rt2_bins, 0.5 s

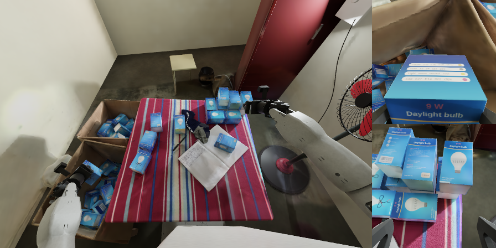R 680 -308 224, 73 7 -68, 8 -100 -2, 88. L 358 608 55, 57 33 -75, 71 -66 24, 66. Base. Head 0 57. Camera 160 62 830, 55 0 -84, 0 -100 0

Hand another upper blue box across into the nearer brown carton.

0 145 99 119 125 135 108 4 126 130 79 119 145 133 77 128 128 128 128 128
